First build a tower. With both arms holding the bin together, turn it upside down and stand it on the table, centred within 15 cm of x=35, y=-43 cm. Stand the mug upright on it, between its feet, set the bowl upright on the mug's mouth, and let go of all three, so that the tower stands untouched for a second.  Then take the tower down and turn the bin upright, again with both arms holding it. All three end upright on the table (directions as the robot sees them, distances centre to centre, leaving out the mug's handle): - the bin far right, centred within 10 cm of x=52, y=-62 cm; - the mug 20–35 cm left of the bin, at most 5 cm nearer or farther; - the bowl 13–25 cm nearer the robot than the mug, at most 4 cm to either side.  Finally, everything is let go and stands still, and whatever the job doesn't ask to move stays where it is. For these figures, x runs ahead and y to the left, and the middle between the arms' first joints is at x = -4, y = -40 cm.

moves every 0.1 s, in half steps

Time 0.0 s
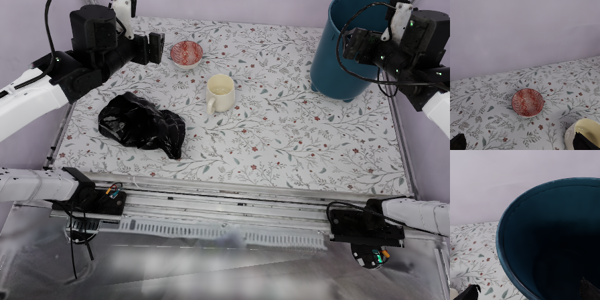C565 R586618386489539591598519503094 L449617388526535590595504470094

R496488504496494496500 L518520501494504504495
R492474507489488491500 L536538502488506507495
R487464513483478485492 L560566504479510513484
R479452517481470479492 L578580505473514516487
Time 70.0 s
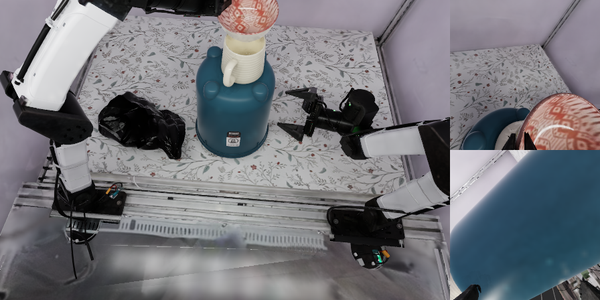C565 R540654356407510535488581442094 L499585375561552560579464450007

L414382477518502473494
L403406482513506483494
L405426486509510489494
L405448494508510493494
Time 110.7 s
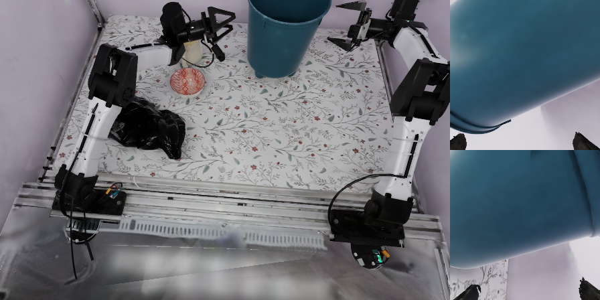C565 R586646433408514537506412548094 L507648435597491523496586551094

done
